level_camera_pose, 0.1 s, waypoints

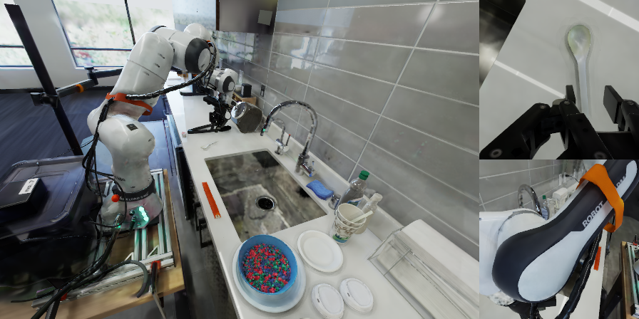R -118 533 1079, -26 93 -25, -75 -3 66, 36. Camera 634, 4 57 82, 100 -7 0
R470633520474593475425497566036

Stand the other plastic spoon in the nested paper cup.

R473637523476593472425500566035
